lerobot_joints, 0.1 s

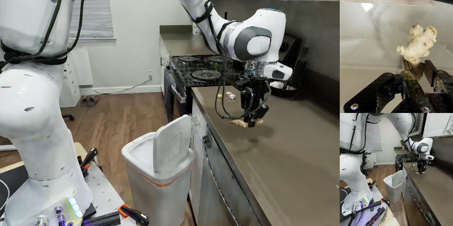R joints -19 20 3 -114 -1 133 14, 581 -168 72, -1 0 -100, 48 88 -1, 26. Camera -30 -498 445, 55 69 -47, 78 -62 0
{"j1.pos": -18.8, "j2.pos": 19.6, "j3.pos": 2.9, "j4.pos": -114.0, "j5.pos": -1.5, "j6.pos": 133.4, "j7.pos": 14.1, "grip.pos": 29}

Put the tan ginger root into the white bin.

{"j1.pos": -18.9, "j2.pos": 18.6, "j3.pos": 3.1, "j4.pos": -115.2, "j5.pos": -1.0, "j6.pos": 133.9, "j7.pos": 13.8, "grip.pos": 0}
